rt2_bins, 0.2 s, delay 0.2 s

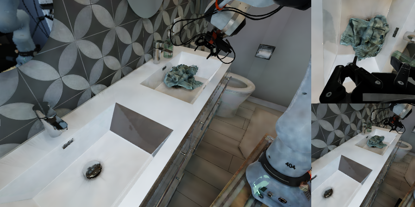R 604 -336 226, 47 7 -88, 77 46 44, 87. Camera 63 500 647, 57 -50 -65, -65 -76 0

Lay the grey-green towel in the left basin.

0 126 126 121 133 130 123 3
